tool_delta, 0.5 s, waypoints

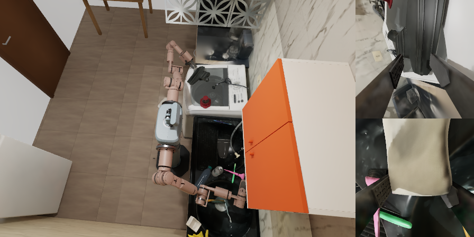R 573 1822 126, 32 92 22, -25 31 -92, 71. L 176 1680 1317, 69 54 -48, -41 84 35, 49. Camera 1826, 0 92 39, 100 0 0

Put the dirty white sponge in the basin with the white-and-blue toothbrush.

R500500500500500500493 L502503501500500499501
